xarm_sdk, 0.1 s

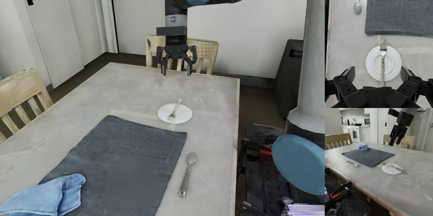R 459 -238 172, -11 28 -95, 99 2 -11, 84. Camera 298 462 507, 24 -79 -56, -96 -29 0
arm.set_servo_cartesian([459.4, -238.2, 171.6, -173.3, -16.0, 89.0])
arm.set_gripper_position(841)

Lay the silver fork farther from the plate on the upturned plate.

arm.set_servo_cartesian([459.3, -238.7, 196.2, -172.3, -18.8, 88.7])
arm.set_gripper_position(850)
